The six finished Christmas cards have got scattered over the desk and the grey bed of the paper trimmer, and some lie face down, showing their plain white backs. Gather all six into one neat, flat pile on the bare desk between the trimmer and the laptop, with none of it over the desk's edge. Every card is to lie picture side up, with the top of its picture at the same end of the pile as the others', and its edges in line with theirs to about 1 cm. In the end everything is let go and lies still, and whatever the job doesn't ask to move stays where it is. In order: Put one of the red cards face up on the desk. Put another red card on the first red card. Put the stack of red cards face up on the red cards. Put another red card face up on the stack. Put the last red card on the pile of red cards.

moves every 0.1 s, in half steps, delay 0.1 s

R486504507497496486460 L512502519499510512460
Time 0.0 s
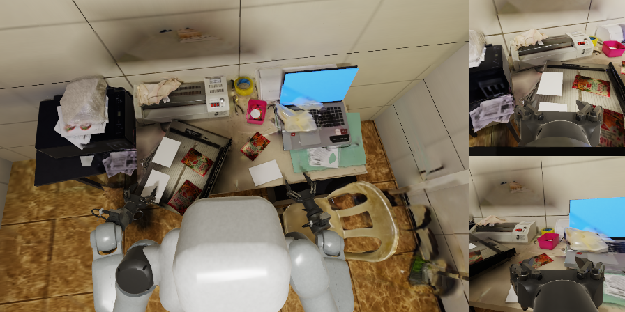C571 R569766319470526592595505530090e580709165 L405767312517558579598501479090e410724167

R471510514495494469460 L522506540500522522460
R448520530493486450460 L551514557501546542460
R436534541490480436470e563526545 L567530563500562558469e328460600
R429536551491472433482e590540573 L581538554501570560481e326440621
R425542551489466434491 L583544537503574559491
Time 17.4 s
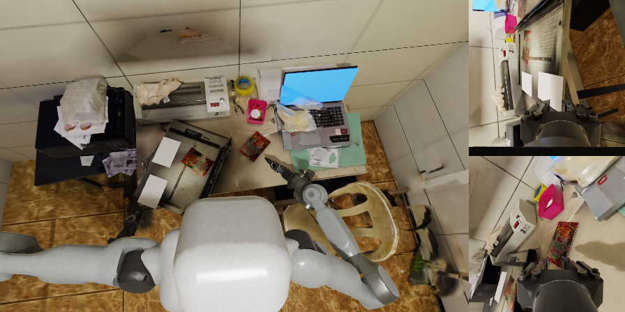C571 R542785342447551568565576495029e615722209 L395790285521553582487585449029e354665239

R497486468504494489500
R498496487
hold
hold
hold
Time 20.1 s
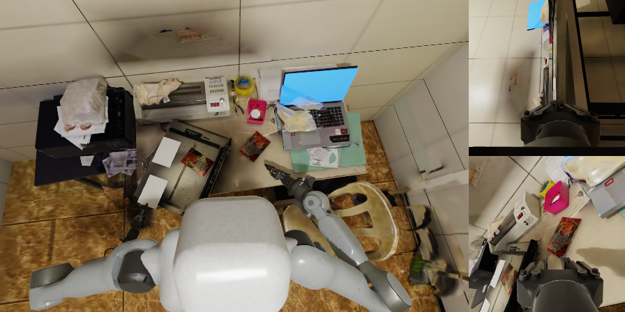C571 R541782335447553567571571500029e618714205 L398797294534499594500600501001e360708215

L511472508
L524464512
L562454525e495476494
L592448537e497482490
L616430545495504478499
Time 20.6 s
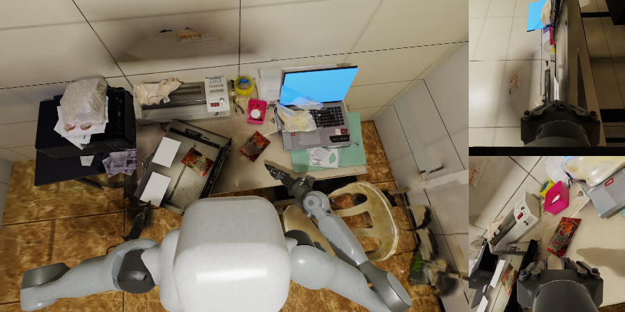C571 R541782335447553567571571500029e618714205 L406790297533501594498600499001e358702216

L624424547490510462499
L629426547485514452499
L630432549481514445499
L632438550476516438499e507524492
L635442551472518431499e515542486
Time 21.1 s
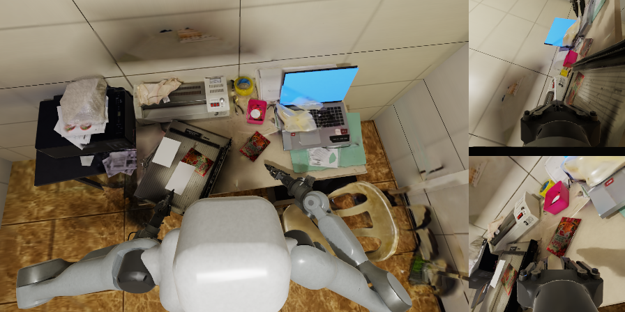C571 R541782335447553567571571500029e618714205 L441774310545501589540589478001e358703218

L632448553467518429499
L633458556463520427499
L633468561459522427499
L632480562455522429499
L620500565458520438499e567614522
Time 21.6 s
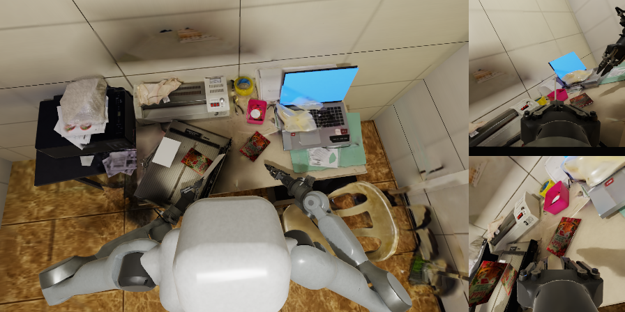C571 R541782335447553567571571500029e618714205 L472768322560500580574538444001e365719217

L610518568461520448499e578614530
L570526559476510470499
L539524547492502488499
L519520520496500496499
L506506508
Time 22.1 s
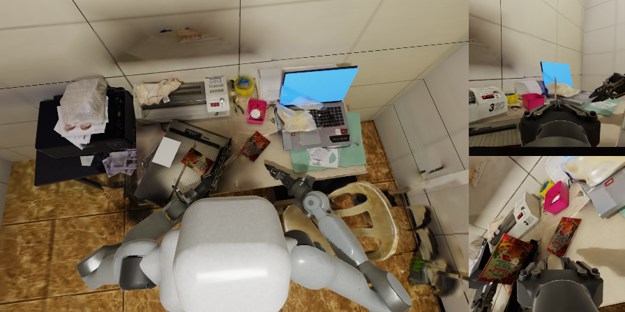C571 R541782335447553567571571500029e618714205 L493773335569498573573498431001e379740224

hold
hold
hold
L515494512482500491499
L528488524464500482499
L544480534447496471499
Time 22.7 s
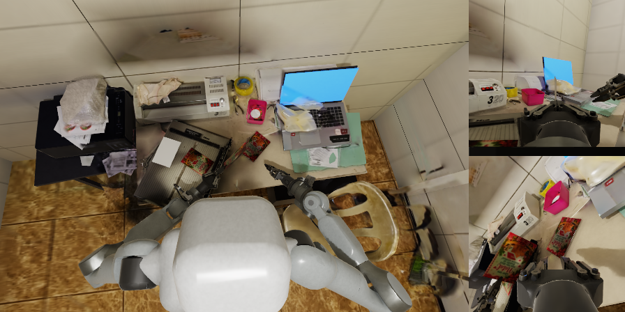C571 R541782335447553567571571500029e618714205 L495774338568504573572483433001e382743225

L549486540430490463499
L549490540427486461499
L545494540427482461499e589562498
L542506539427476463499e612568491
L538510539427470463499
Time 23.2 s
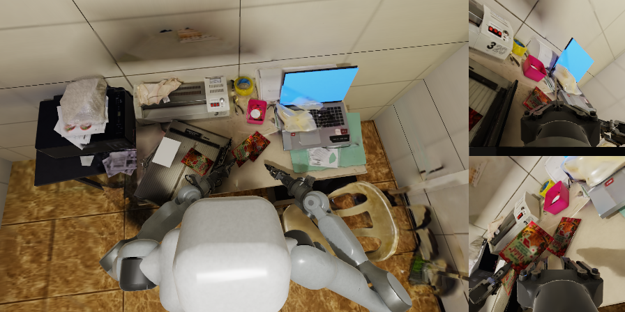C571 R541782335447553567571571500029e618714205 L506777346565530570564429471001e396753228

L536520536428466464499
L532524538431462465499
L534526541446468473499
L534528546464476482499
L533530544483488493499e521504559
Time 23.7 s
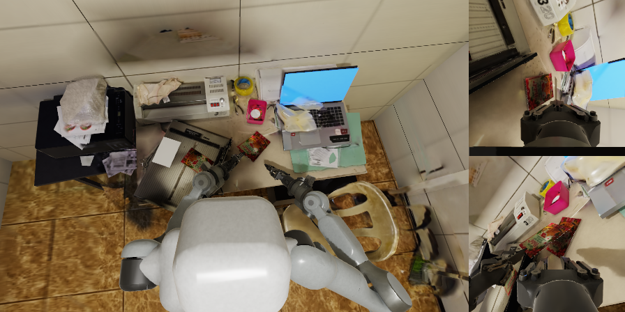C571 R541782335447553567571571500029e618714205 L517785355557553563537415538001e426764232

L531528540e486498565
L517528525
L509524509
L501514502498500501514e480496514
L501502502500500500513e480496514
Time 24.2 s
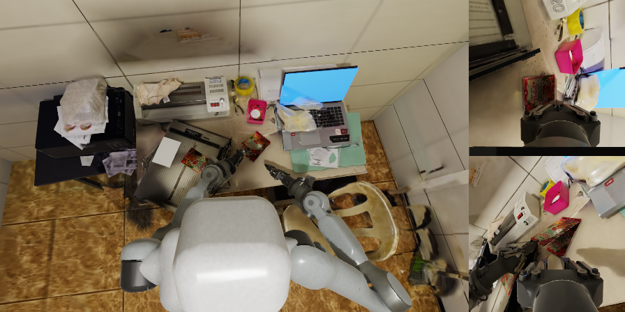C571 R541782335447553567571571500029e618714205 L522790361556554563535416540002e428764240

L496500502503502501510
hold
L497504499
hold
hold
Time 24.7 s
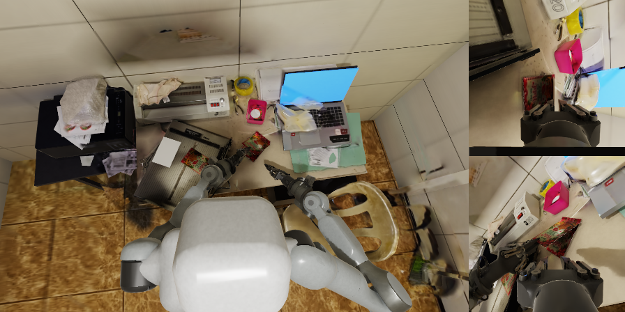C571 R541782335447553567571571500029e618714205 L522790361556553563536415540012e425764242

L494514496
L491526491
L489548487
L491560487e470494499
L494558492e471494510
L499546498
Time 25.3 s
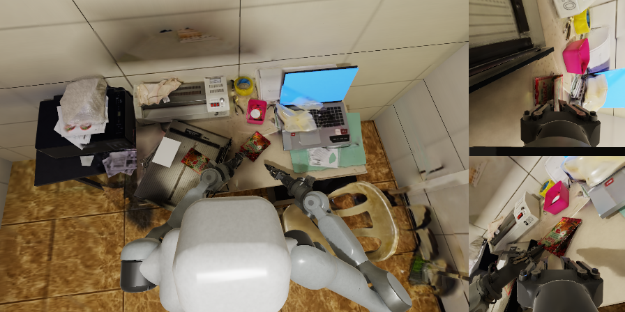C571 R541782335447553567571571500029e618714205 L520799359557553563535415539012e422763241

L503528501
L500522500
L494508492e479494504
L487502482e468492498
L475484472
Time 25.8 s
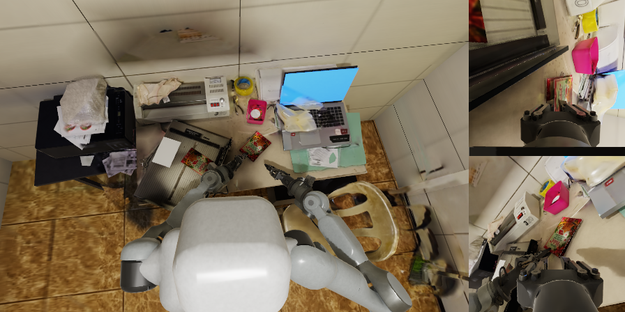C571 R541782335447553567571571500029e618714205 L519805358556554563536416540012e418762241

L471468465
L457446454500500500517
L443428448500498500517
L427414443501498497512
L415410438
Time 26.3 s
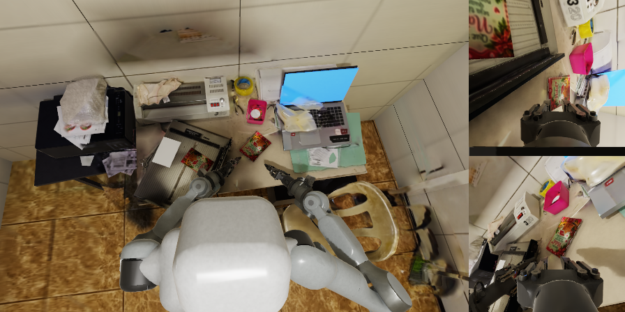C571 R541782335447553567571571500029e618714205 L507795347556554563536416541027e405757232

L395418447
L389426453e418436427
L380446471515512521500e412422450
L378460481525524541500
L386476499533536557500
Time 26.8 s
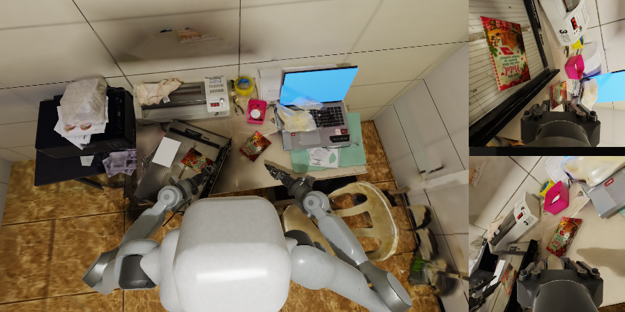C571 R541782335447553567571571500029e618714205 L479778335555556562546418533029e382741219

L401488507538544566500
L411498518537548569500
L421504522534550568500
L428510530531552567500
L431516532530554568500
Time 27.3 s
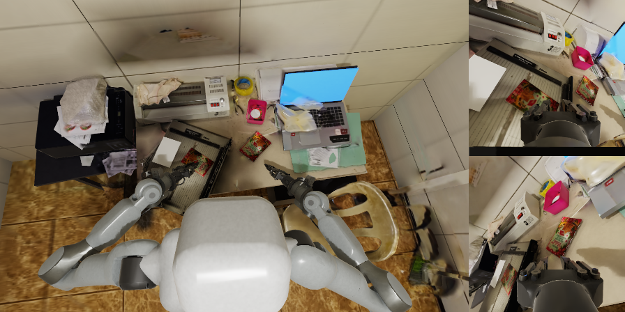C571 R541782335447553567571571500029e618714205 L455776339544566561589459480029e363718227

L432518539529556566500
L437520539525556563500e481456552
L438522547523558564500e487464558
L441526552522560565500
L443528560518560563500
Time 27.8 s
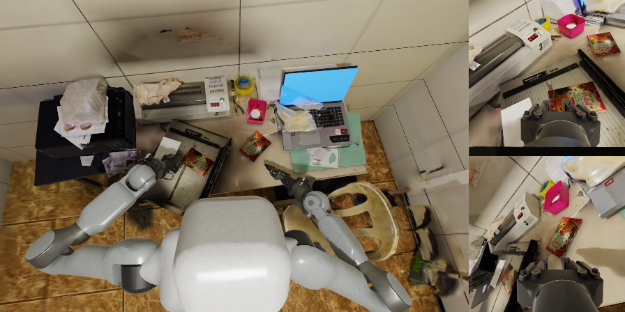C571 R541782335447553567571571500029e618714205 L439780350533575558568524431029e358708240

L446528565517562561500
L449528577516562559500
L451532585512562559500
L457530598508558552500
L460528607506550544500
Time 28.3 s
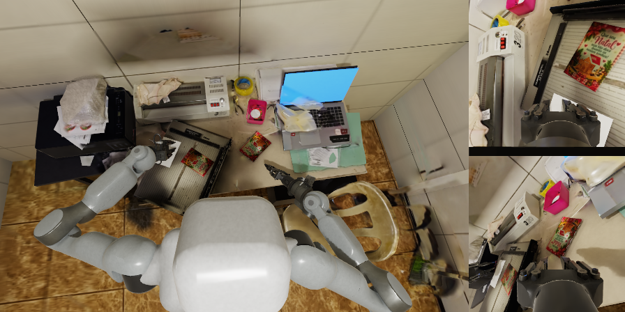C571 R541782335447553567571571500029e618714205 L427789370521583552489555417029e362708258

L470520587504526525500
L480514564501508511500e527524540
L488510530e515518517
L498504510
hold
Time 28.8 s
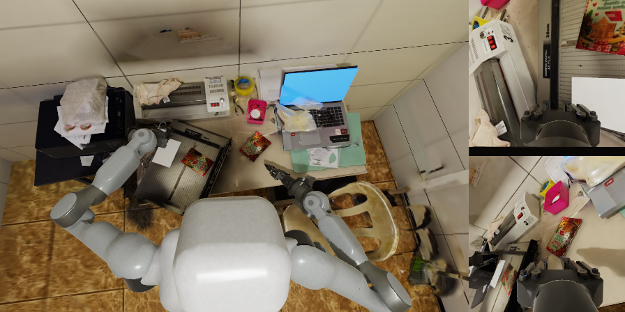C571 R541782335447553567571571500029e618714205 L423792384518584551472554421029e367712269

hold
hold
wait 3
R496504522489512505500 L501514502
R490510543479524508500 L500530500
R488514571471542513500 L499534498
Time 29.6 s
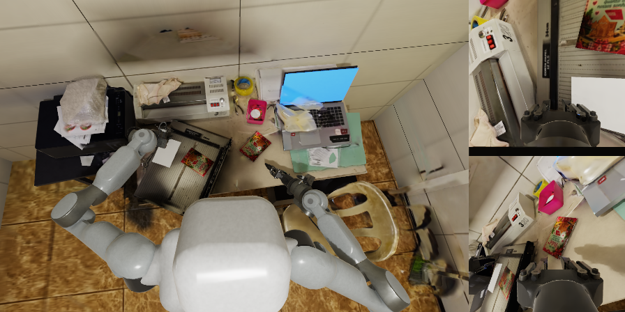C571 R542785339453558566569571487029e615721210 L423794384518584552472555421029e367712269

R494526590460558518500 L500530496
R497526597464564522500 L498516492
R505528603469568522500 L494506483
R514538596472572521500e362630590 L487506466
R519538596477572521500e345616593 L482506455497498499500
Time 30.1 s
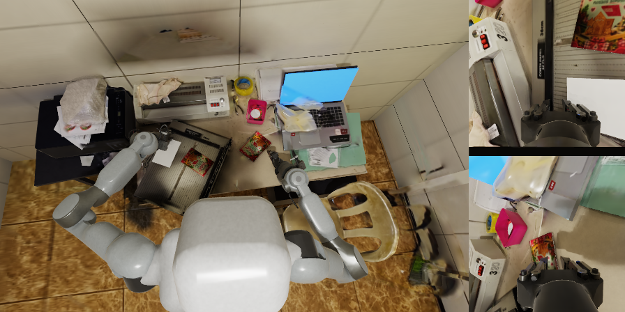C571 R547795358481575563537565434029e601744227 L423797383518584552471555421029e367713267

R514528573485554519500 L480506443497496499500
R514518555493534513500 L478506435
R507522532496516504500e441526525 L478506428498496501500
R493528517e443524506 L477506427
R480518510 L480508425497498499500
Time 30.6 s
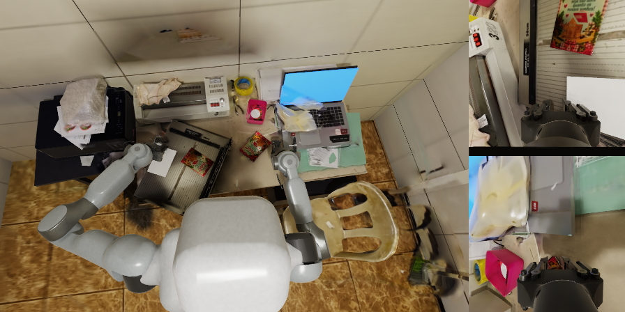C571 R553803371496581559506559420029e579760241 L417797369516584553474555421029e361708256

R483506511 L479508423e479474441
R485498514 L478506421498496501500e480472443
R486500512e468510507 L478506421
R490502507e467510501 L481508422497498499500
R490502503 L479508423497496499500
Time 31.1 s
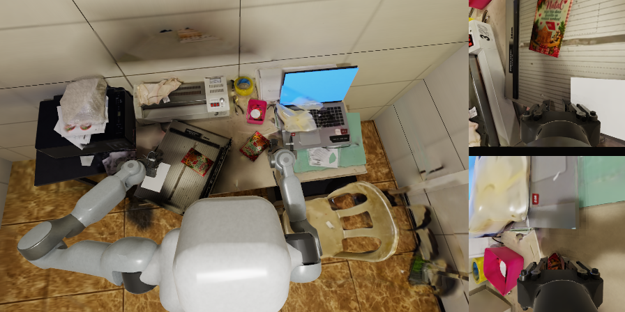C571 R549804374496581559505559419029e573762242 L410797350515583554477556420029e355698242

R504496496 L480508420
R514488488 L482508420496496500500
R509480478502498499500 L482508424496496500500
R500476469 L485508429
R489462447509472496500 L486508437
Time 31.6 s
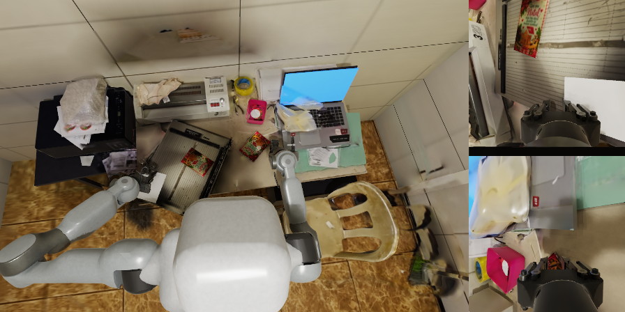C571 R550801371495580559506559420029e573761238 L406797336514583554479556420029e353687233

R486450431516448492500 L488508445496498500500
R497454419521440485500e584450395 L495488467
R497460419525438483500e586434394 L499470485
R494470416528440484500 L496468479502500499500
R495474420531442482500 L492480462506500499500
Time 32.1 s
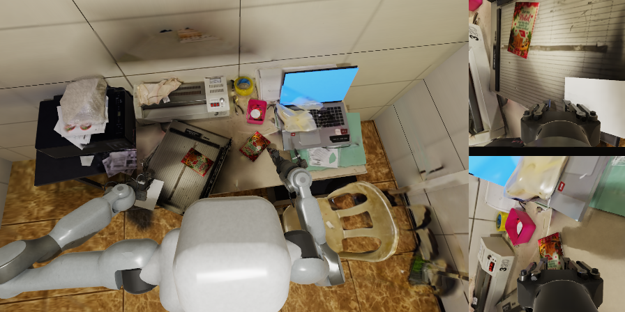C571 R544786353467567567549573452029e592748216 L403793327513583554480556419029e353675228

R495482418532444479500 L483494417512500496500
R491486420535446480500e597368435 L479496392520500495500
R493498432527460487500e591376463 L473506375521500494500
R496514439518470487500 L477508378523502493500e510444520
R501514466507486492500 L469512377521500494500e502476530
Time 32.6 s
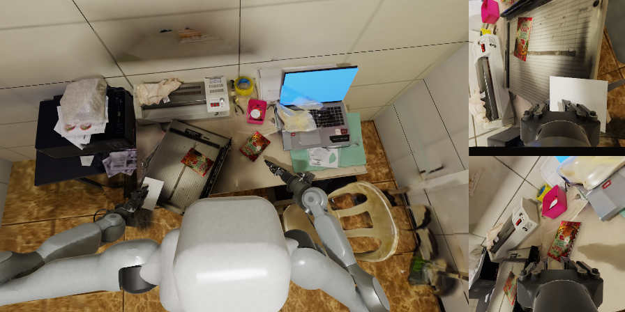C571 R541781338448552568569572497029e609726202 L399790308518570569482571432029e355660224

R504512487e530462512 L466514378522500495500
Re535466521 L470516401518500495500
R497506495 L479518423512500496500
R497504495 L488508463
L494508483
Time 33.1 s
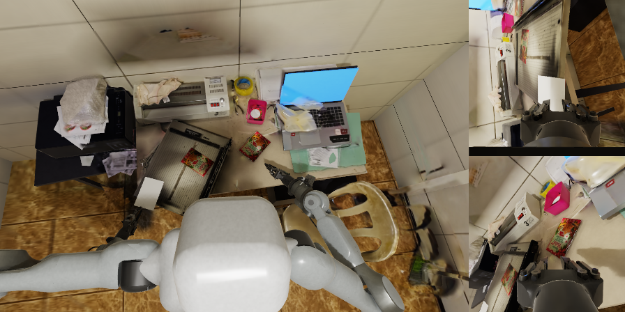C571 R541782336447552567571571500029e614718203 L394791285521555580486583446029e354662229

L499500498
hold
hold
hold
hold
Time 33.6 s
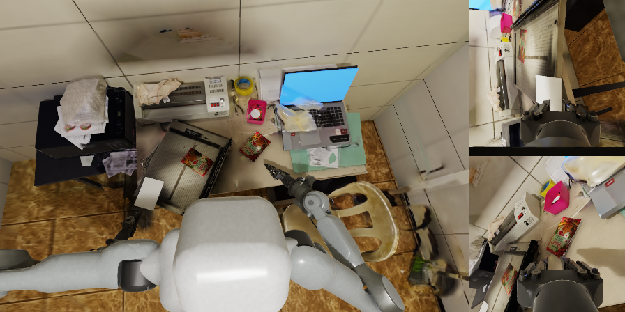C571 R541782336447553567571571500029e614718202 L393791284521556580486583446029e354664229

L499508498510500497500
L499518498518500495500
L494530492528500493500
L491528496540500491500
L488532495542502490500
L488528499545502491500
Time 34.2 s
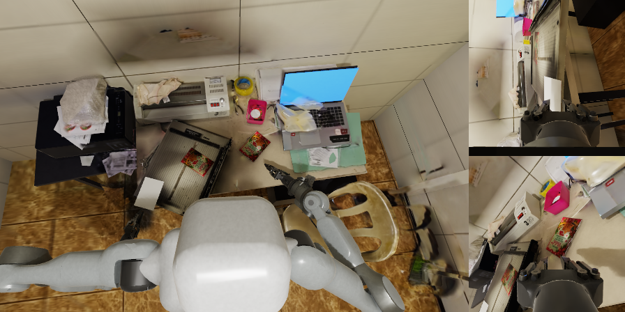C571 R541782336447553567571571500029e614718202 L395794285525530592493596471029e353684229

L487520502531500495500
L487514504517498498500
L487504509513500498500
L494504510513500498500
L493504508513498498500
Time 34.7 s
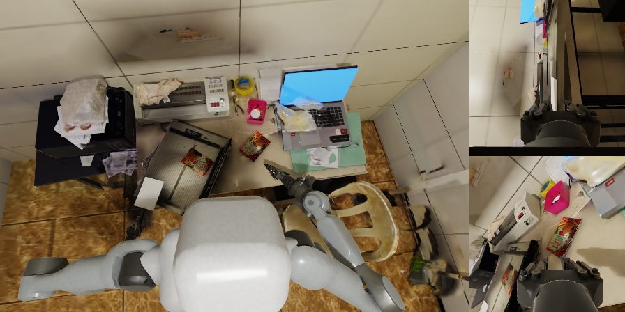C571 R541782336447553567571571500029e614718202 L394797286528506596499600494029e358703220

L495504507514498497500
L496502518509498500500
L496502529
L503500532
L505496529e505502484
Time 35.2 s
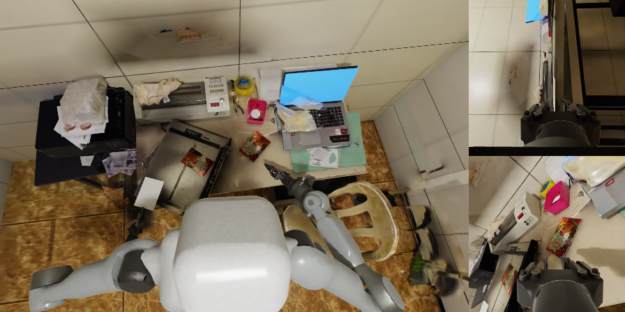C571 R541782336447553567571571500029e614718202 L394798289527500596500600500029e361708213

L502498517500500500471e504500482
L496498504500500500471
L498500501500500500481
hold
hold
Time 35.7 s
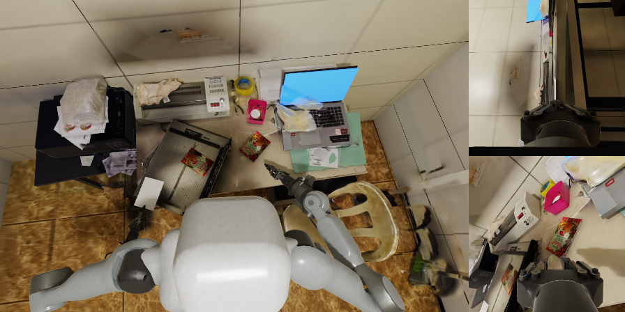C571 R541782336447553567571571500029e614718202 L395797292527499596500600501001e361707212

hold
L508484507
L521464514
L555442533
L581430546e487462504
L602420561494502483499e487462506
L608418569489504470499
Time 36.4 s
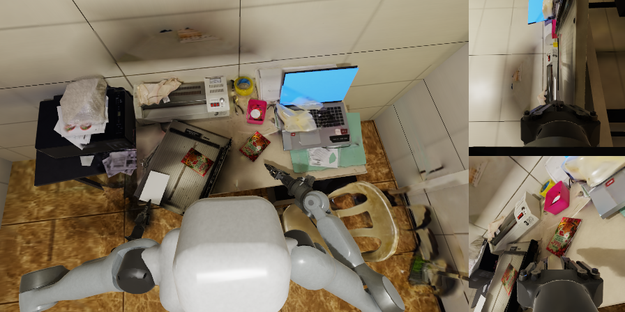C571 R541782336447553567571571500029e614718202 L407787299527501596500600499001e358701214

L614420575481504454499
L615428577472506440499
L616430580467506429499
L615436581462504425499
L613442578459500422499
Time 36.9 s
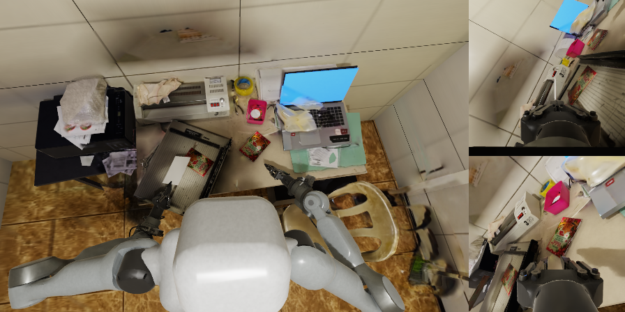C571 R541782336447553567571571500029e614718202 L434772318533513594548583472001e356697219

L607448576459498422499e518558482
L606456572457494423499e532588475
L596462571453490425499
L596468566452490426499
L593476565452486426499
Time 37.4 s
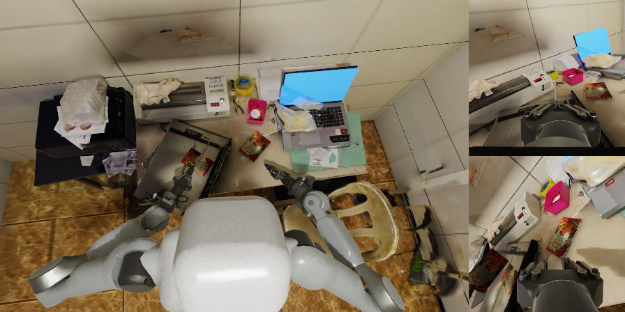C571 R541782336447553567571571500029e614718202 L459766336542529586588513453001e364715217

L592486563448482428499e600648512
L592496559445482431499e623644521
L590500555444478434499
L589512552443474435499
L598526543442472437499
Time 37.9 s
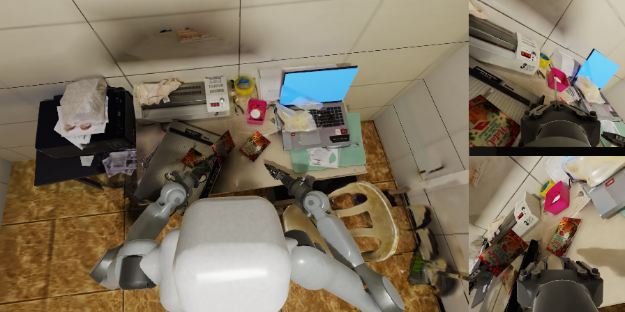C571 R541782336447553567571571500029e614718202 L484768349550542575576437484001e392749222

L601540537439472441499
L606552523443474448499e622544537
L603564513449474456499e595526533
L581558497469488478499
L558546491487498493499
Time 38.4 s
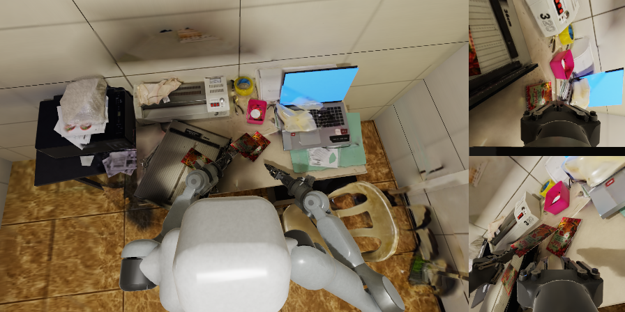C571 R541782336447553567571571500029e614718202 L510781354556552565537414536001e423764230

L523522497e493500513
L510508497e483498511
hold
hold
hold
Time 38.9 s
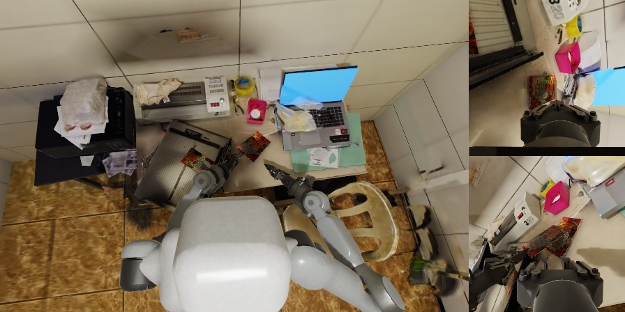C571 R541782336447553567571571500029e614718202 L515785354557553563535415540001e426764233

L514504515501498502499
L526510529503496501499
L533514535503496501499e501500547
L528524533502494504499e491498554
L517522521
L510522506
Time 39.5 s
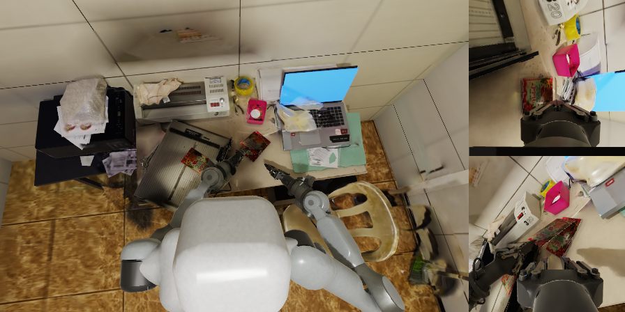C571 R541782336447553567571571500029e614718202 L520789361553552567535415539001e426764240

L504510504500500500514e488496515
L504502503500500500513e485496514
L500500500501502502510
hold
hold
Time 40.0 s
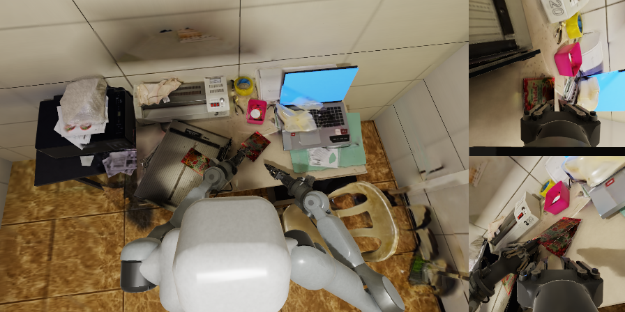C571 R541782336447553567571571500029e614718202 L521791361553553566535415539012e425764242

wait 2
L495520494
L488540486
L488562486
L495570494e483496502
L496554497e481496512
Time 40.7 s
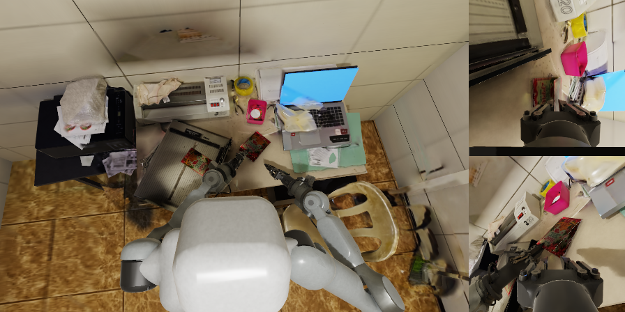C571 R541782336447553567571571500029e614718202 L520798360554552566535415539012e423763240

L497538499
L494514492
L487504482
L482494478e468492489
L480486479e466492490
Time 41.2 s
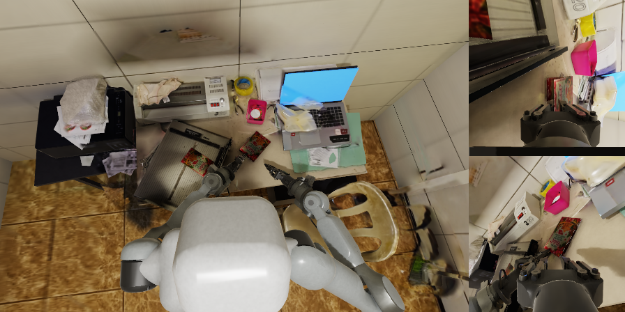C571 R541782336447553567571571500029e614718202 L518805357553553566536415539012e418762240

L470448477498500501517
L459414471495498503517
L433390482487496509512
L416392484476494514500
L390418504471492522500
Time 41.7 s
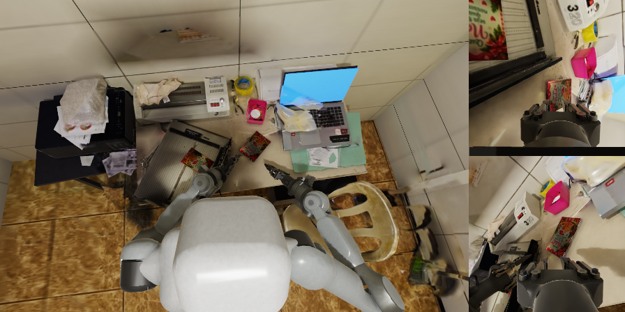C571 R541782336447553567571571500029e614718202 L505791350548564560540423550028e409759239

L376454511466492526500e485486568
L378506525469490527500e481482561
L396542530473490522500
L428558521480494514500
L455546518492496506500
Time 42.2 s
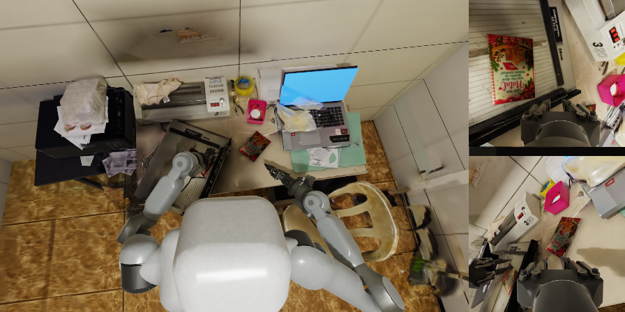C571 R541782336447553567571571500029e614718202 L478789352529586541550450571029e404755253

L481526507e477486507
L492508502e479488508
hold
hold
hold
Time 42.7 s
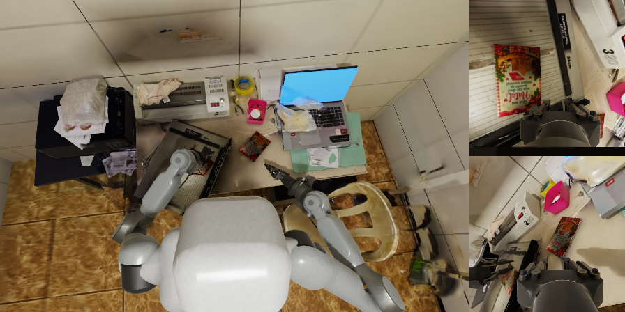C571 R541782336447553567571571500029e614718202 L474794353527588539550452572029e400753254

L500516500
L500530500
L496536497
L496530497e483490502
L494518492e474486502
L488506486
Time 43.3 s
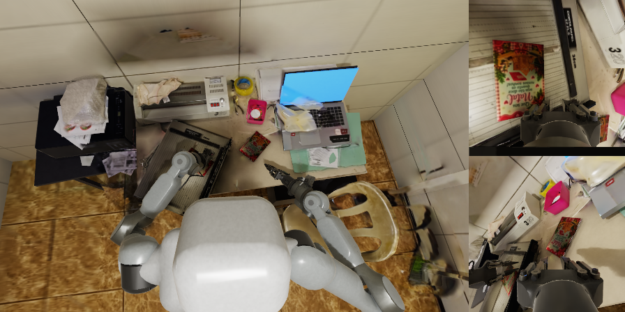C571 R541782336447553567571571500029e614718202 L474799353527587540549451572029e398752252

L487506469498508501500
L487506457498514501500
L480506447498518501500
L478506439498520501500
L470506441498520501500e442462464
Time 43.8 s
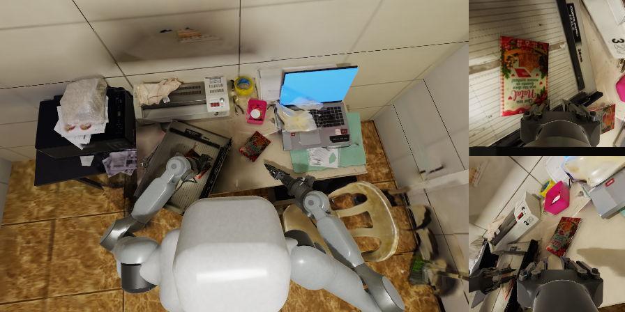C571 R541782336447553567571571500029e614718202 L470799343532587536558452565029e389747247

L467506443498522501500e441456467
L460506446499522503500
L458506447499520503500
L452506453499520503500
L451506455498522501500
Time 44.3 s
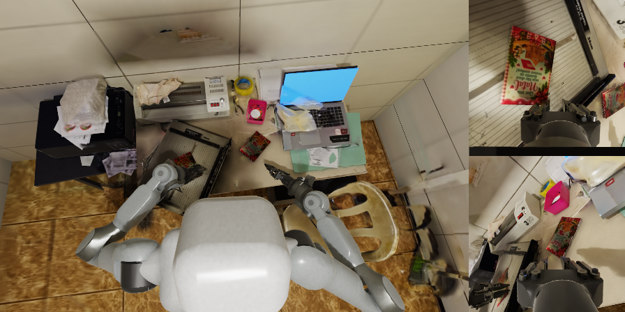C571 R541782336447553567571571500029e614718202 L462799332538587530569451553028e376737239

L444506461498522501500
L442506464499520503500
L440506470499520503500
L439506472499520503500
L441506480499518503500
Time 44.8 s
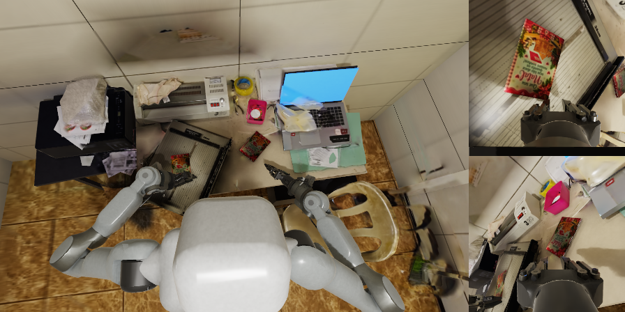C571 R541782336447553567571571500029e614718202 L450799322544587521579451538029e365723234

L447506484499516503500e468438507
L468488494499508503500e471442514
L486470498
L496470520499488503500
L488480539499478503500
